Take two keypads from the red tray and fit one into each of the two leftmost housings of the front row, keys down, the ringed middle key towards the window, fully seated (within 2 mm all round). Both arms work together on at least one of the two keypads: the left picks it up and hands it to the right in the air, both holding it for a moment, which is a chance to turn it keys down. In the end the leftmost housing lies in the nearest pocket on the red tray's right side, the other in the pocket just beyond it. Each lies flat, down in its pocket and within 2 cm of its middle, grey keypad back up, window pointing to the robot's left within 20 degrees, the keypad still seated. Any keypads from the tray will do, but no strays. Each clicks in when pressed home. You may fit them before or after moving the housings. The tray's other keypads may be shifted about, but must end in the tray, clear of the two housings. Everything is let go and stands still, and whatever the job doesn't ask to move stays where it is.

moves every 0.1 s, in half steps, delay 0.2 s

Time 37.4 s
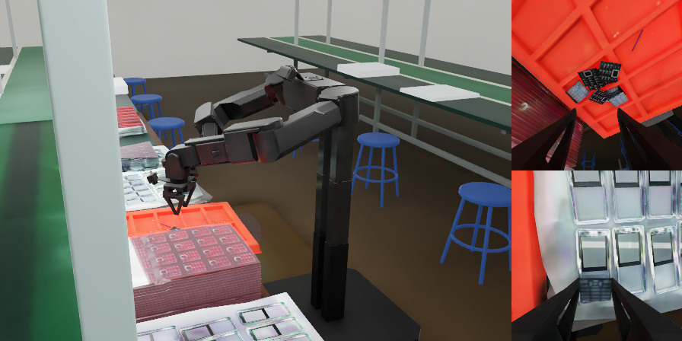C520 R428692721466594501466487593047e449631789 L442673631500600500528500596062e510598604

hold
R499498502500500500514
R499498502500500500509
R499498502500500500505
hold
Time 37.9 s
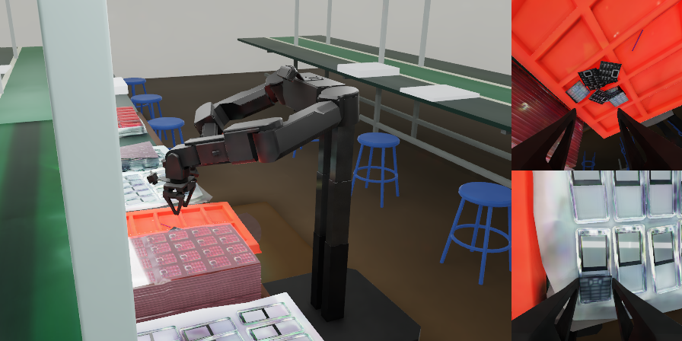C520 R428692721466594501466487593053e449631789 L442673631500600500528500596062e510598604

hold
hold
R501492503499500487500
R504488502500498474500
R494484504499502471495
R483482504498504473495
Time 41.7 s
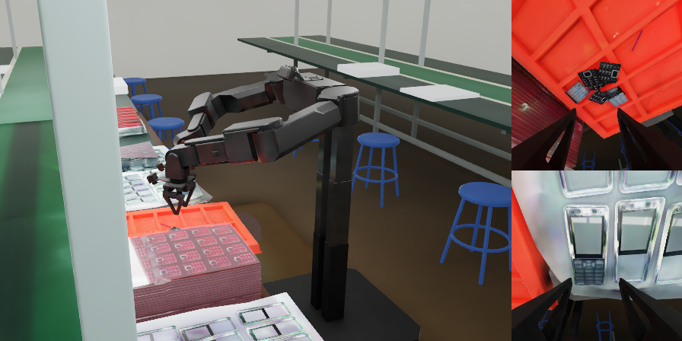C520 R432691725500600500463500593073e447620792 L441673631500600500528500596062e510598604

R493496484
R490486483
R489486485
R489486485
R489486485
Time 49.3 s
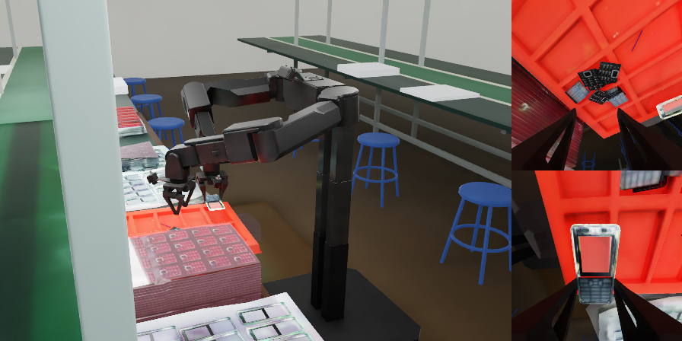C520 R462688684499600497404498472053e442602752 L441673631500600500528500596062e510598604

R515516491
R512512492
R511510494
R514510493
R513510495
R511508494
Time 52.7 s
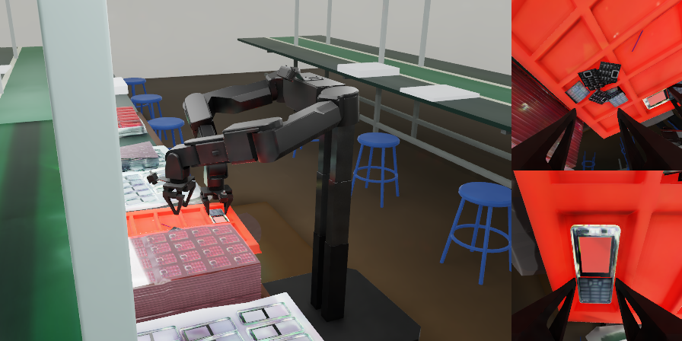C520 R466701683500600497405499468060e443613749 L441673631500600500528500596062e510598603

R499496502
R499492502 L498516495507490509500
R497490501 L496534488514478519500
R496484500 L508552481520472519500
R496478500 L518564482522474515500
R496472500 L513564490522476515500
R494464500 L503562497521476517500
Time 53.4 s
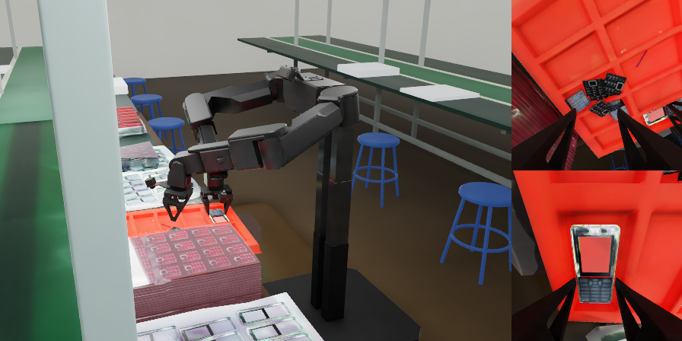C520 R466701684500600497405499468060e443613749 L439678628485599507514495599062e514603601

R492458499 L504560502513484510500
R492456499 L504558502506492500500
R490468503 L498534499
R488464504 L494514498
R487462505 L497506507
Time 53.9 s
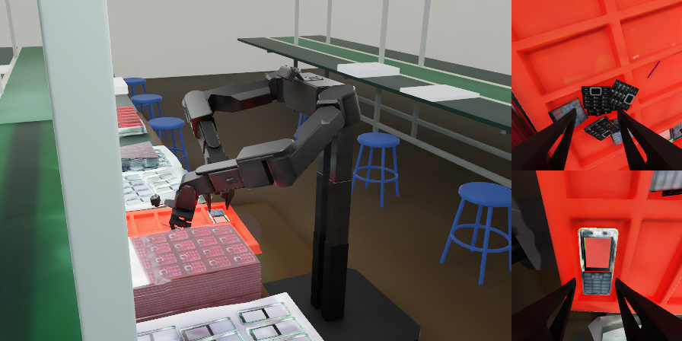C520 R467695683500600497405499467060e443610749 L439691627474595515502485599062e519613598

R483460504 L497504507
R484464502 L498504506
R487470505 L498504506
R487470505 L500506504
R485468505 L503506503
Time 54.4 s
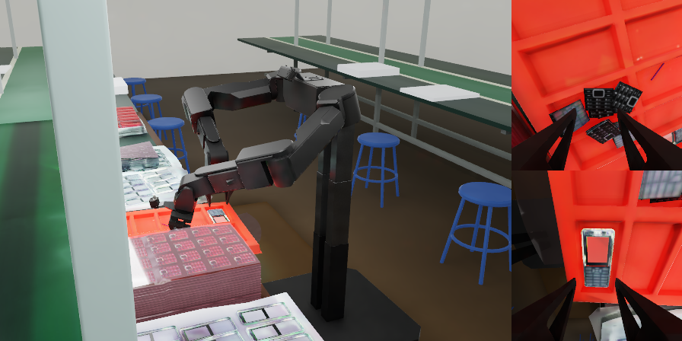C520 R467690682500600497406499467060e442607750 L438692627474595515501484599062e519614599

R485470505
R486470503
R487476505
R487480505
R487484505
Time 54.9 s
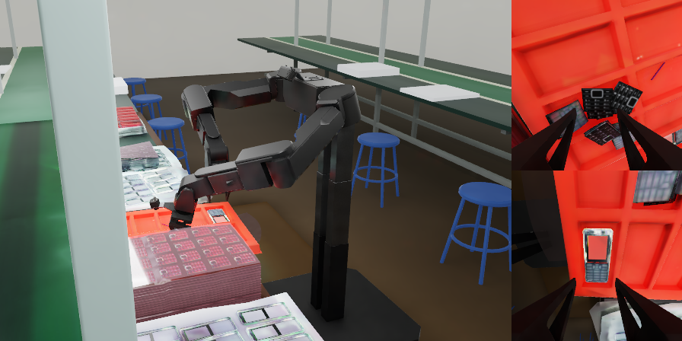C520 R467687682500600497406499467060e442605750 L438693628474595516501484599062e518614599

R487486505
R487486505
R488488504
R495492502
R500496500
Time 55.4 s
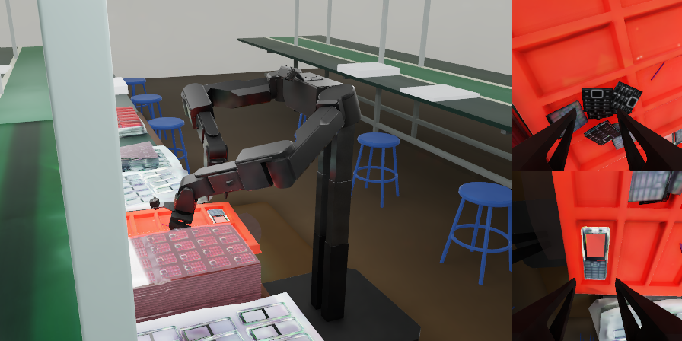C520 R466685683500600497405498468060e442604751 L438693628474595516501484599062e518614599

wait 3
L497504501
L497512501
L498512504
L500512506
L498510506
L496512505
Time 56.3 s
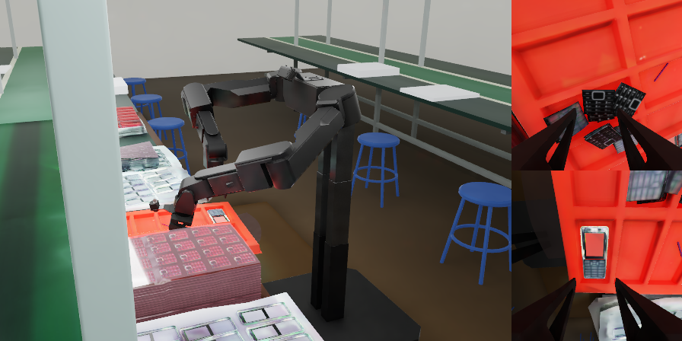C520 R466685683499600496405498468060e442603752 L438694628474595516500484599062e518615599

L498514506498502499500
L498514506
L498512504
L501510503
L502506501
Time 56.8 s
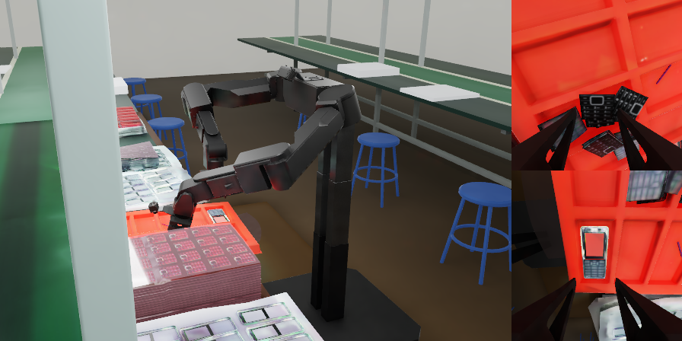C520 R466685683499600496405498468060e442603752 L437697629473595516501484599062e517617600

hold
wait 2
L501500503498502499495
L501500503500502500495
L501494503500502500492
L501492498500502500492
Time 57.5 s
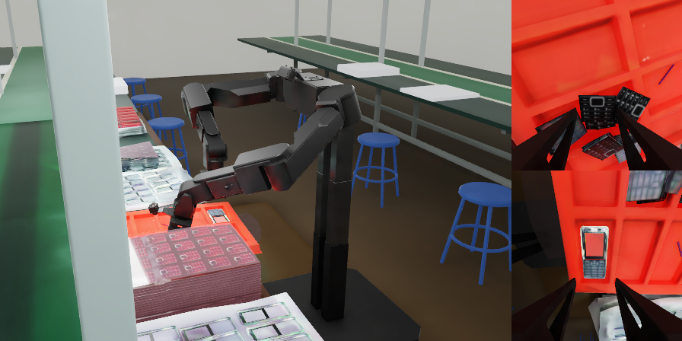C520 R466685683499600496405498468060e442603752 L437697629474595516501484599059e517617601

L501484498500502500492
L502478496498500499492
L502470496500500500492
L497462501499502502492
L496452500501502503495
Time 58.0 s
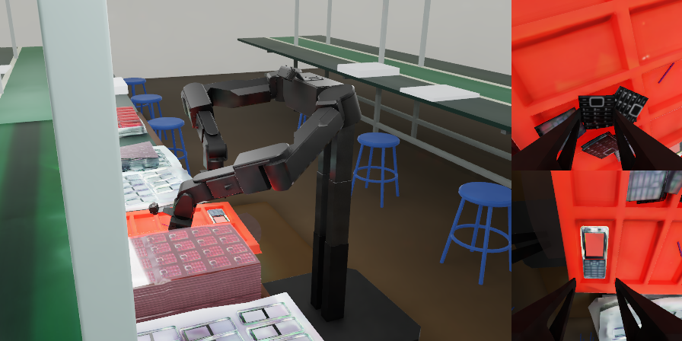C520 R466685683499600496405498468060e442603752 L438697629475596516501484599047e516617601

L496448498501500503495
L499460493501500503506
L500472496
L502480496
L501480498
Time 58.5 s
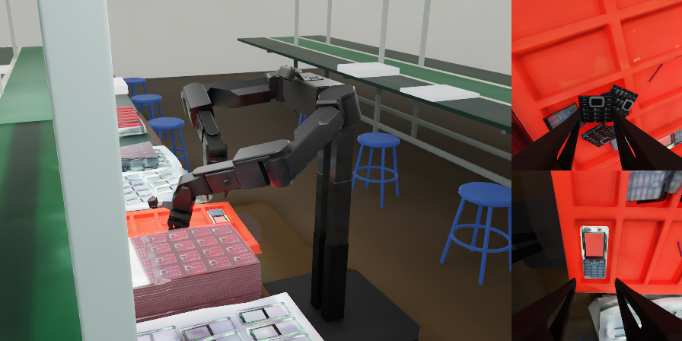C520 R466685683499600496405498468060e442603752 L437692629475596515502485599047e517614600

L500480496
L500480496
L498484495
L498488499
L498494504
L499496502
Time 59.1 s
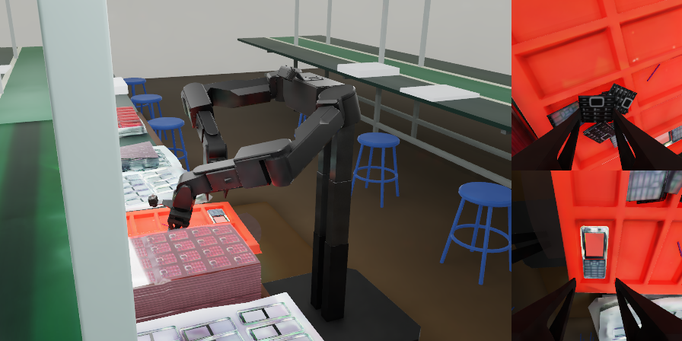C520 R466685683499600496405498468060e442603752 L437691629475596516502484599047e517613599

L500496500
hold
hold
hold
hold
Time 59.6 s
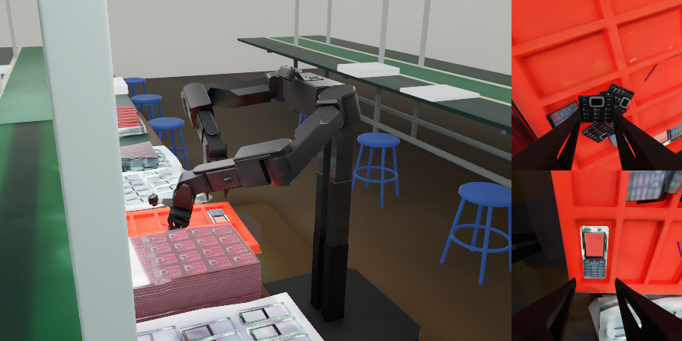C520 R466685683499600496405498468060e441603755 L437690629475595516502484599047e518612599

R491486505489504489500 L500476500
R485472511479510478500 L501452503501500503500
R469464518475516477500 L501430518511504511500
R473468517475516477500 L509430532522508515500
R482470512474514474500 L515448543525510517500
R484472513474512474500 L519464544525510517500
R482478518475514472500 L522476548528512516500
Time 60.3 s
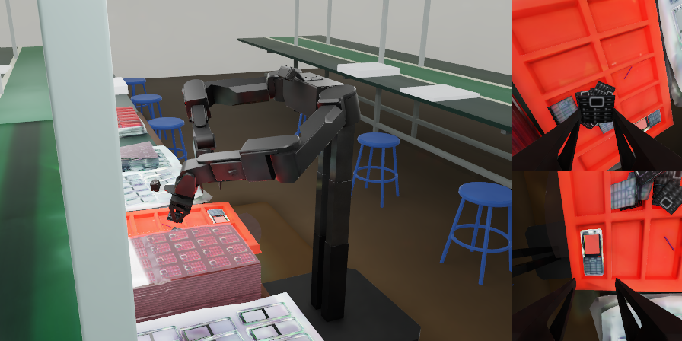C520 R461677685515596477404509475060e441602768 L438677632468591526506475597047e523610595

R480480518477516471500 L526488547528512511500e538538485
R473480517476516473500 L526490543528508511500e535540488
R472480515476516475500e515534563 L522486546529508514500
R473482517476516473500e517538559 L523484544526510515500
R476482516475516470500 L520484545526510515500
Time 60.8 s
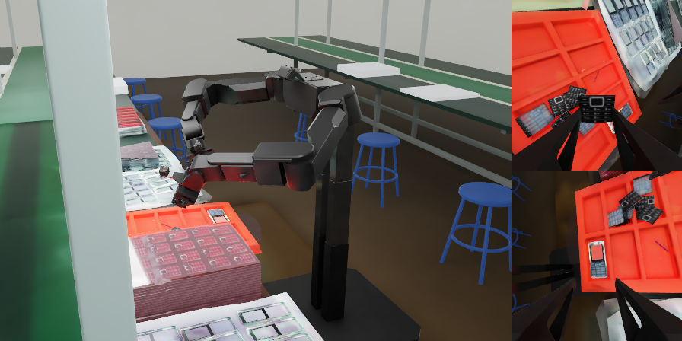C520 R457667689534581452406527480060e443605786 L442668644458574552522453585047e532614591

R471480518476518473500 L523486544527510513500
R469480518476518473500 L523488544530510512500
R473482519476516473500 L522486541527508513500
R473484517476516473500 L522488541527508513500
R473482519476516473504 L523484544527510513500
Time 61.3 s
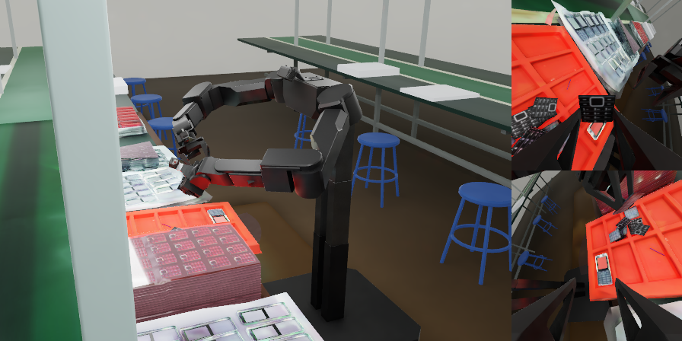C520 R453659692543560432412543482060e446610796 L445661654454555570536440571047e537619590

R471482518478516474504 L521486543527508513500
R471486518478516474500 L520486545530508512500e511546511
R471484518476516473500 L522486548530510512500e507550514
R473486517477516471500 L518486551529510514500
R475486514478516474500e517540518 L515482558529512514500
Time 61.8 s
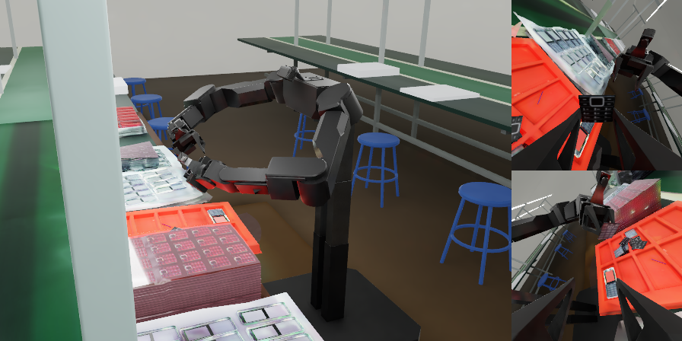C520 R447650695545532417421558479063e450614803 L450654662454530583550432553047e540626591

R482484497476514473500e513544505 L511480563529512514500
R490484487476512473500 L509488558528510511500
R495496485487508484500 L506498544519506506500
R508502475495502491500 L495508533509502499500
R516506466496500494500 L489508526504500500500
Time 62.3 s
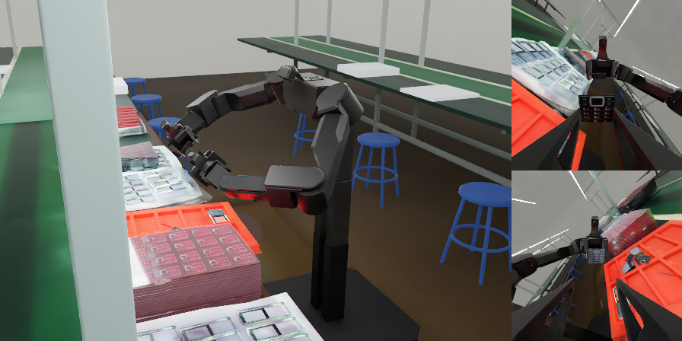C520 R442643696539505408431568475063e452620806 L454646675460504592565430531047e539634594

R521508463498498495500 L490506530
R519510469 L492508529504502500500
R519508475e502528486 L495510522
R518508477497498497500e503528486 L494512519504500500500
R520506478495498496500 L494512519e493524517
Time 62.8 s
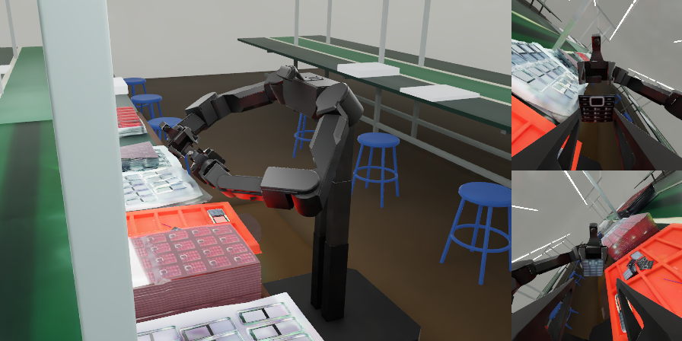C520 R442642691536503407432570476063e452622803 L453645679461499592566430528047e536637597

R520510478 L494512521
R520510478 L494512521
R518508483 L498512516
R516508487 L499510513
R512508492 L498510510
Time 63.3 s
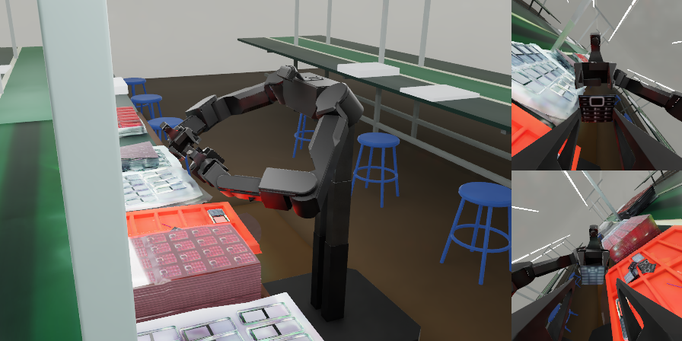C520 R444641688536501407432569475063e452625801 L452645682461498592566430527047e535639598

R512508492 L498512510
R512508492 L501510509
R512508492 L498506504
R509508493 L498504499
R506508496
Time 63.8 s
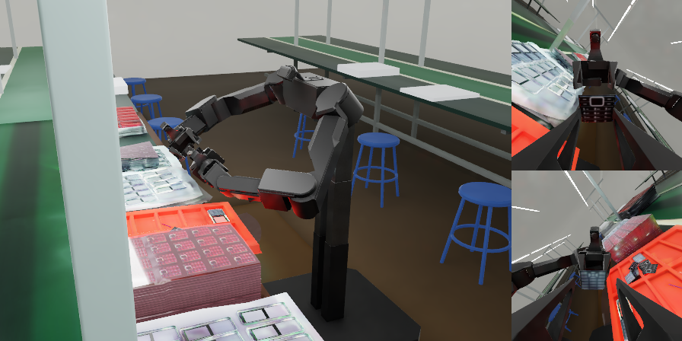C520 R444641687537501407433569474063e451625801 L452646684461497592566430526047e535640599

R503504499
hold
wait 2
R506500490
R511502483501498498500
R519500480
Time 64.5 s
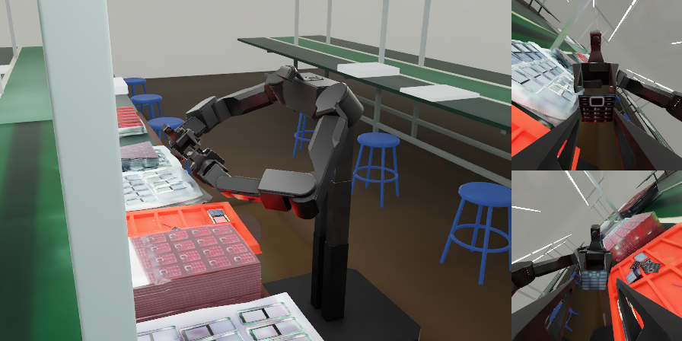C520 R445642687537501407433570474063e451626800 L452646683461498592566430526047e535640599

R514498486
R512498492502498501500
R510500491
R512496487
R514494486499496502500e500510489
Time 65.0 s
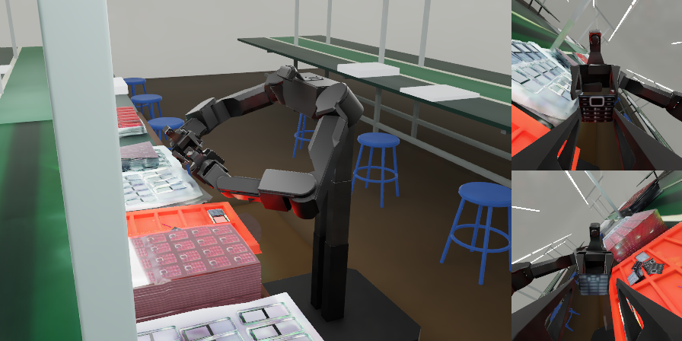C520 R447643683538501407434571474063e451627798 L452646683461498592566430526047e535640599

R514494486e500512489
R507492492
R503492497
R498492499
R498492499
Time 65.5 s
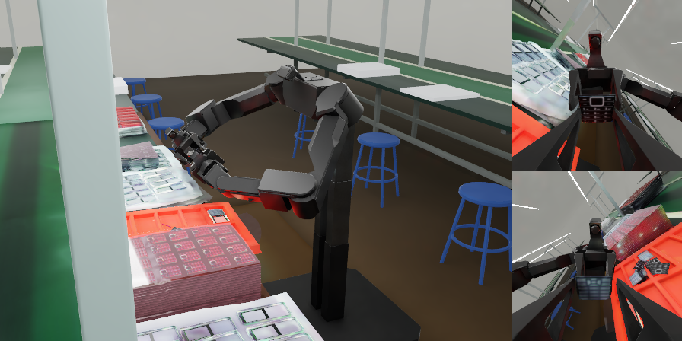C520 R450644681539502408434571474063e451629796 L452646683461498592566430526047e535640599

R498492499
R498492499
R500494500
R500496500
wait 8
R500498500502498501495
R500498500502498501495
R498496499500500500492
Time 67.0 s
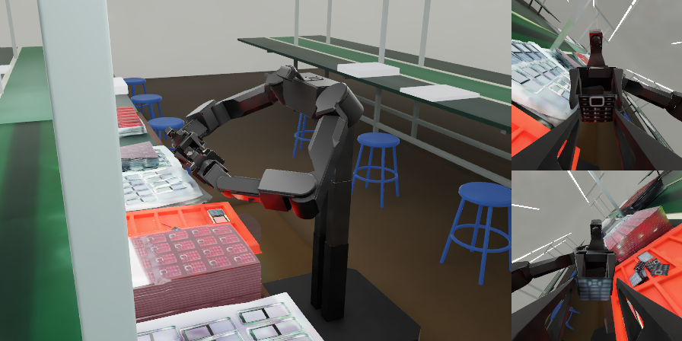C520 R450644681539502408434570473062e451629796 L452646683461498592566430526047e535640599

R498496499500500500492
R498498499500500500492
R498498499500500500495
R498498499500500500495
R498498499500500500506
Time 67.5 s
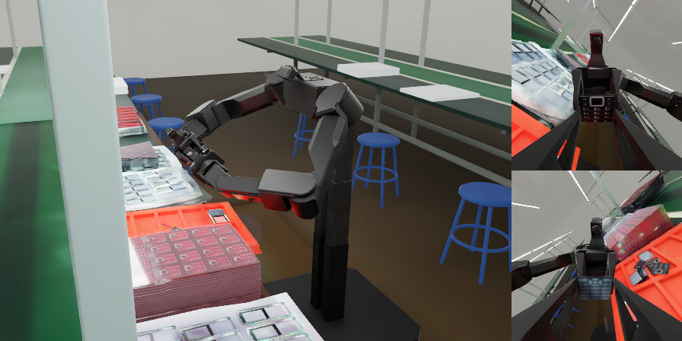C520 R450644681540503408434570473056e451629796 L452647683461498592566430526047e535640599

R500496500
R500496500
R500496500
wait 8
R500498500500500500514
R498498499500500500508
hold
hold
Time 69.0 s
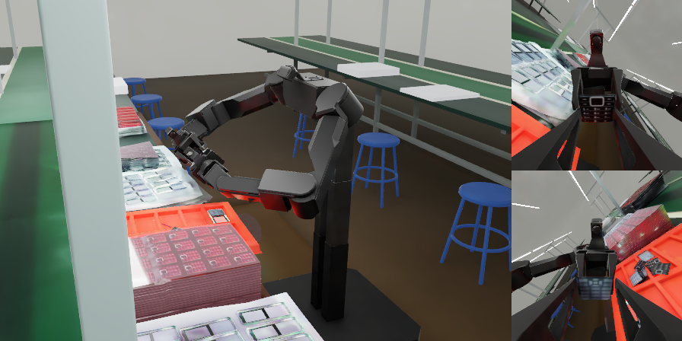C520 R450643681540502408434570473062e451629796 L452646683461498592566430526047e535640599

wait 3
R499498502
R497496503498502499500
R493494501498504499500
R492494503498504499500
R494496504
R494498504
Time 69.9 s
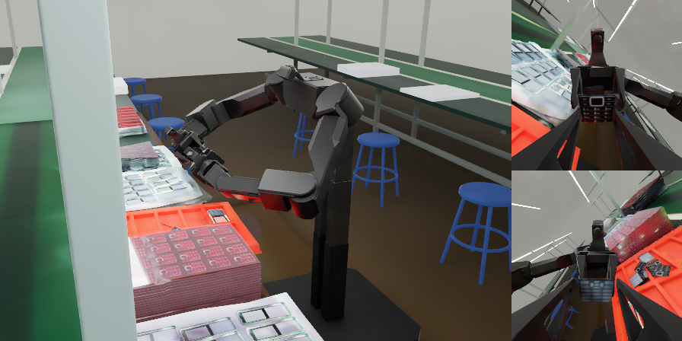C520 R450643680540501408434570473064e450629796 L452646683461498592566430526047e535640599

R494500504
R496500505
R497500503
hold
hold
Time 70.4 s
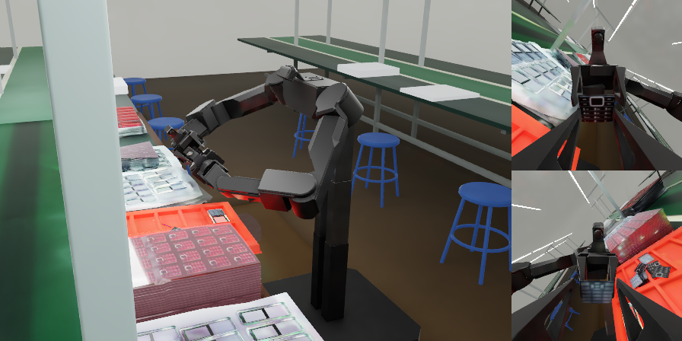C520 R449642680539501408434570473064e450629796 L452646683461498592566430526047e535640599

R499500502501502498495
R499500502501500498495
R501500503500500500492
R499500502500500500492
R499500502500500500492
R499502502500500500492
R499500502500500500492
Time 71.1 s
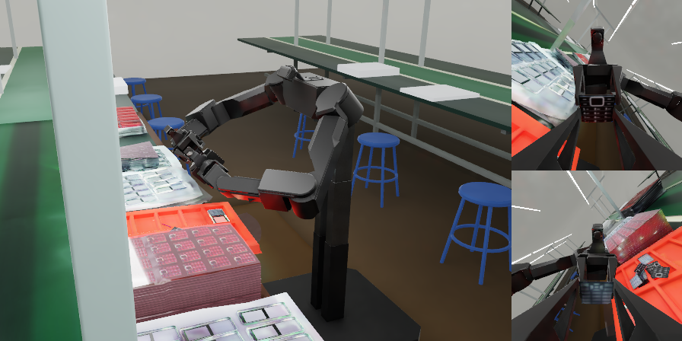C520 R449642680538500408434570473050e450629796 L452646683461498592566430526047e535640599

R501500503500500500492
R502500501500500500495
R499500502500500500495
R499500502500500500506
hold
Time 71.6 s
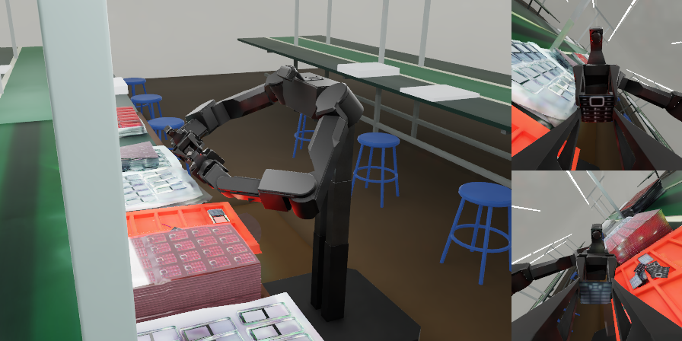C520 R449642680538501408434570473047e451629796 L452646683461497592566430526047e535640599

hold
hold
L498498499502500501516
L498498499502500501516
L498500499500500500511
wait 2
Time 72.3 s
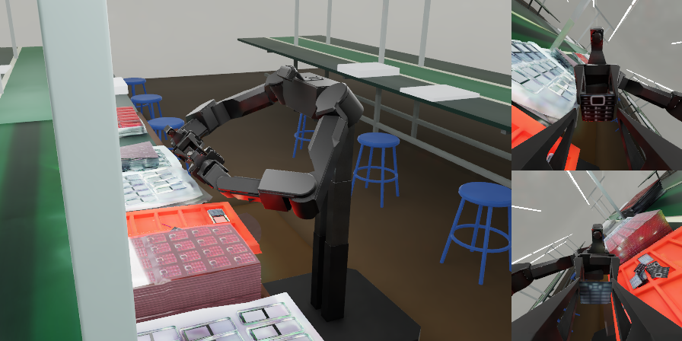C520 R449642681538500408434570473047e451629796 L452646683461498592566430526061e535640599

hold
hold
R488502523504502500500 L509498478
R475504550506504500500 L519500454
R461514564518512503500 L520506426490496492500
R459524557528518505500 L515514405478490485500
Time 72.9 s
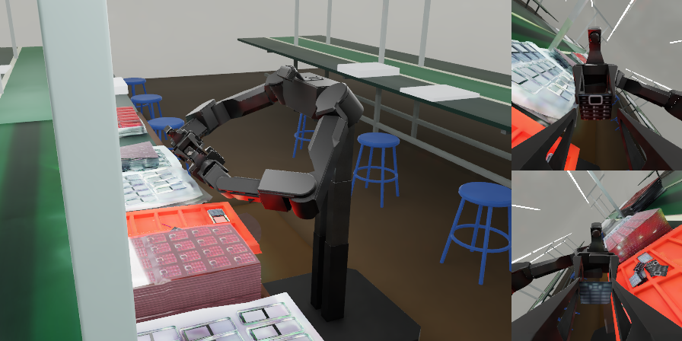C520 R448643683538502408434570474047e451628798 L453646683463496593567430524062e535640598

R482510534517510505500e513482536 L513502432480494492500
R488502525519508508500e510482528 L509488452479496494500
R476510527526514506500 L511490463475500488500e522460479
R473518539532516507500 L514488456471500486500e525454476
R465516544532518511500 L507484447470494488500
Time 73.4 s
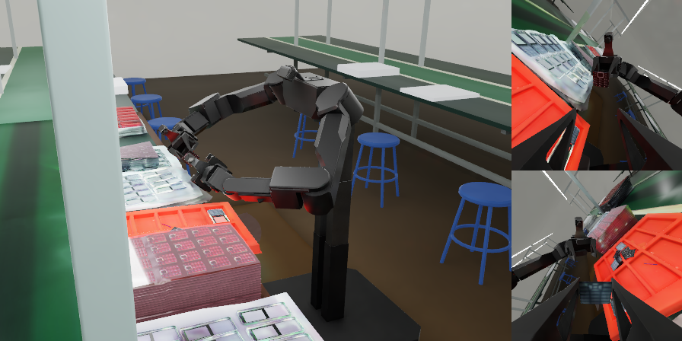C520 R439649694525522406431572498047e454623808 L455651667459516590557427538062e543632592

R470510537530516510500 L504480454470496490500
R475514535531514508500 L508482460469498487500
R472516536533514509500 L509492463469498485500
R468512537530516510500e504476512 L510492459469498487500
R469512535530516510500e503480510 L508492458469498487500
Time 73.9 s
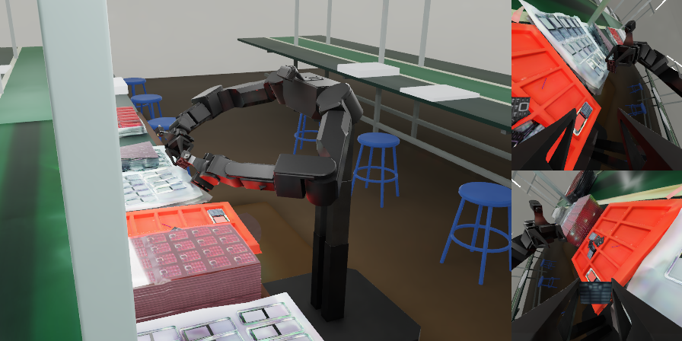C520 R430658704508550414430565531047e457616815 L455652656460544581543431559062e546623588

R470514535529516508500 L508492458467498486500
R469510535531516508500 L506490459469496485500
R466510536533516509500 L508490460469496485500e500470496
R469514535531516508500 L508494458469498487500e497474497
R467516532531516508500 L506490464471498486500
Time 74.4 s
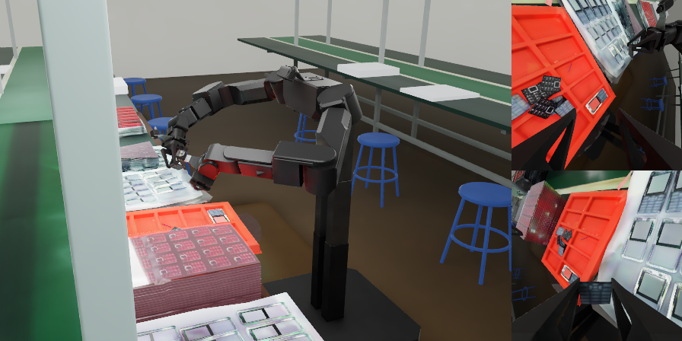C520 R422666715491574433436547560047e457612816 L456654645467570564530444577062e545614586

R469516528531514508500 L499484461469498487500
R470514525531514508500 L501488461469498487500
R471516518531514508500 L499496465471498486500
R468516519531514508500e478496463 L499498465472496484500
R465516522532514507500e477498460 L495496459470494483500
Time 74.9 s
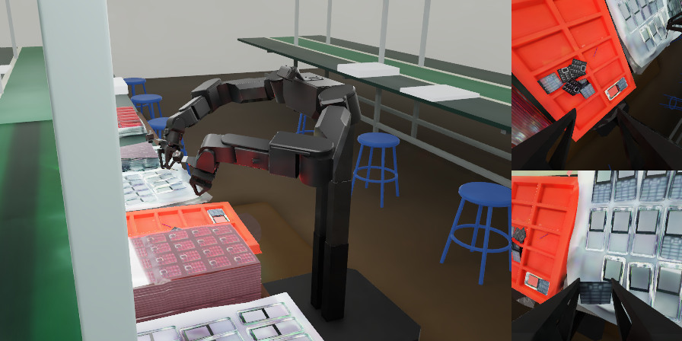C520 R413673727477589461447522582047e454609813 L458655634477588541520463591062e542608586

R462520525530516506500 L496494457470496483500
R476530522529516508500 L495494459471496486500e470446509
R486526514525512508500 L495494465475496488500e474442511
R498522506518506503500 L496492468478496491500
R504512495510502502500 L496494477483498493500
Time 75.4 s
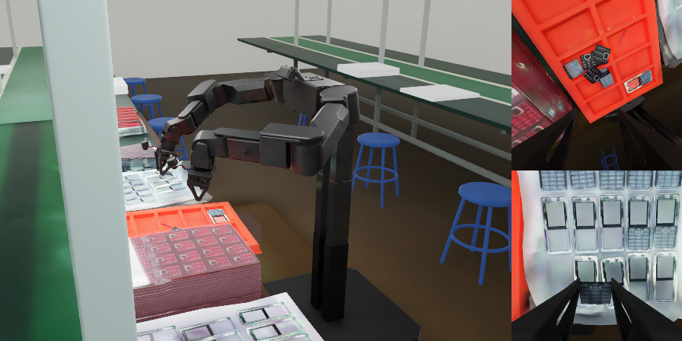C520 R407681736469595491460496592047e450609805 L458657625491598518512484598062e536601588

R506506492 L499496480488498493500
R512506487 L497492481491498496500e485452509
R514506486 L493488484490498498500e485446511
R521512485 L498484480488498497500
R521514485 L496492488490498498500
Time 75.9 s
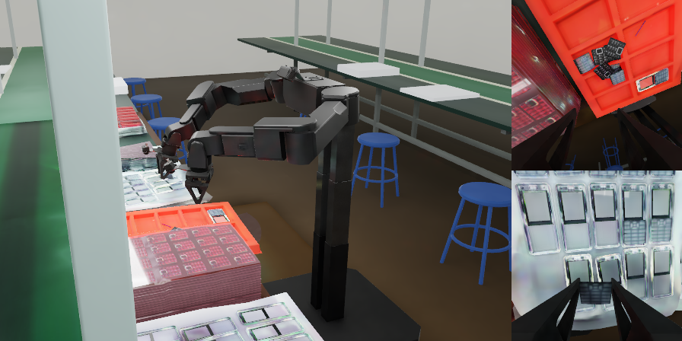C520 R408684738468595498464490593047e449610802 L458658621497600507510493599062e532594590

R519512484 L501496487491498496500e487466510
R517510485 L497492490493500497500e487458512
R512506486 L496484490494500500500
R510504487 L495488491
R507502488 L500494496
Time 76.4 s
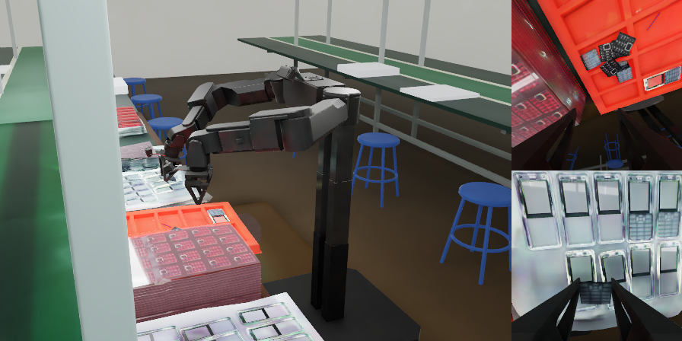C520 R410687738468595498464490593047e449612802 L458658619501600501508499600062e529587593

R507500488 L498492495
R506500490 L500492496
R502498496 L500492496
L499492497
L499492497
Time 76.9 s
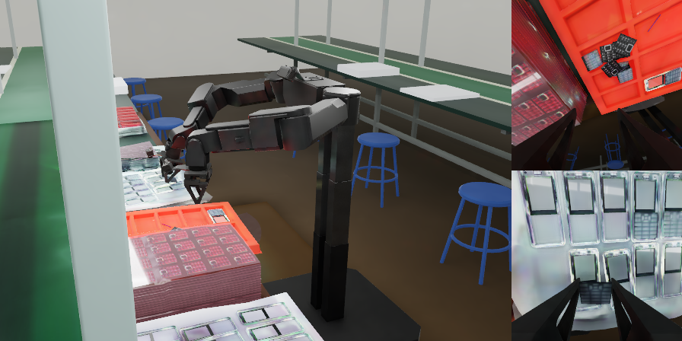C520 R412687736468595498462490592047e449612801 L458658618500600500508500600062e528586593

L501496498
hold
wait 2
R511508500500502504500
R522518500500502506500
R530524495
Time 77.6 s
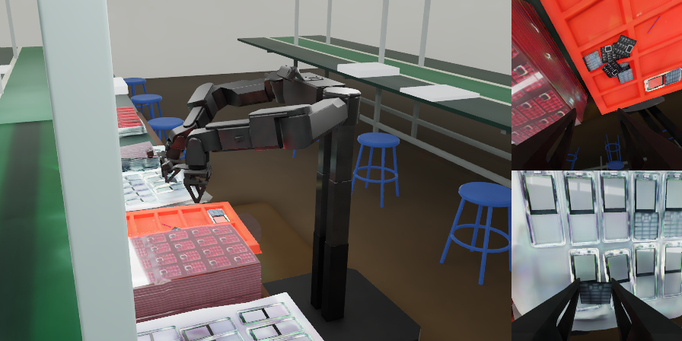C520 R411687737467594498463489592047e449612801 L458657618500600500508500600062e529585593

R529524497499500497500
R519514497499502502500
R518512499
R516510493
R510506491
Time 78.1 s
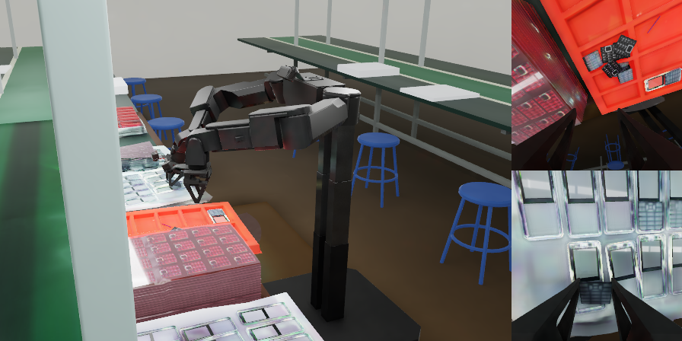C520 R416691737464593499465488593047e449616801 L458657618500600500508500600062e529585593

R515506491
R517506490
R516504493
R514504497
R514502502
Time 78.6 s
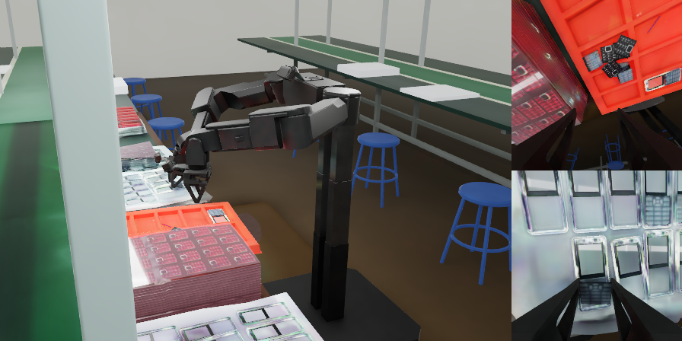C520 R418692735464593499465488593047e449617800 L458657618500600500508500600062e529585593

R513502505
R508502506
R504504506
R502502505
R501502507
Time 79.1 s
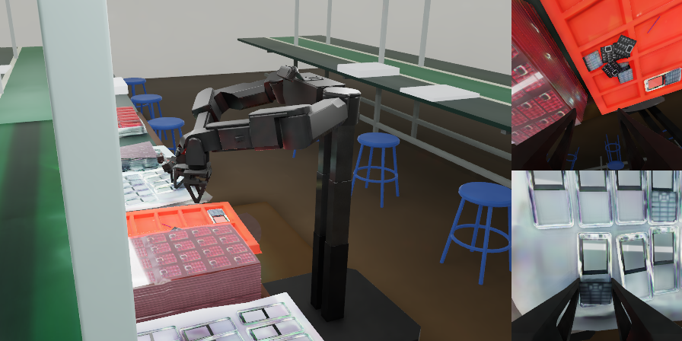C520 R420692734465593498463488592047e449618800 L458657618500600500508500600062e529585593

R501502509
R501502507
R503502503
R503502503
R501502503
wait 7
R499498502500500500514
R501498503500500500509
R499496502499500502505
R496494500
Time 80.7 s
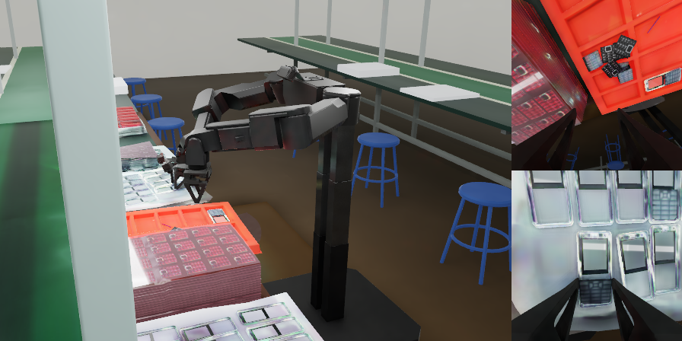C520 R421693735465594498464488592053e449618800 L458657618500600500508500600062e529585593

R496494498
R498494499
R502490501501500487500
R506484502500500474500
R495478502501502472495
R482476506502504475495
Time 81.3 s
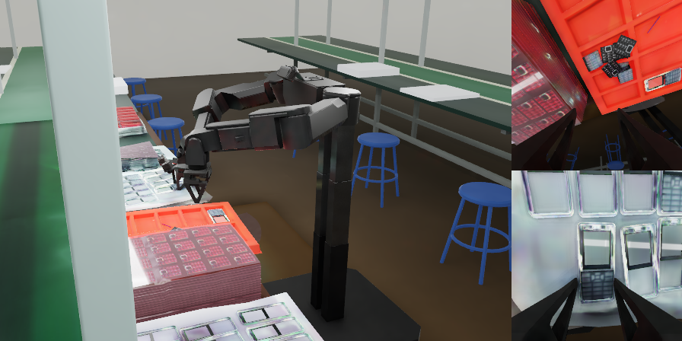C520 R424694735473596498461491592056e449618800 L458657618500600500508500600062e529585593

R485484505502504475492
R485490505502504473492
R485498500502502486492
R480502496500502500492
R492506493498500504492
